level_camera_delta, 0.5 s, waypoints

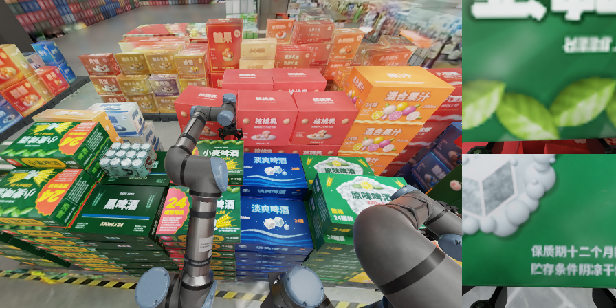R 719 789 285, 1 98 20, 100 1 -9, 87. L -22 786 895, 0 100 -1, -100 0 8, 87. Camera 1865, -2 71 71, 100 3 0

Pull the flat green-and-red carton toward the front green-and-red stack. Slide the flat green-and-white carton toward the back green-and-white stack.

R503499508501498499501 L502492486499502500501
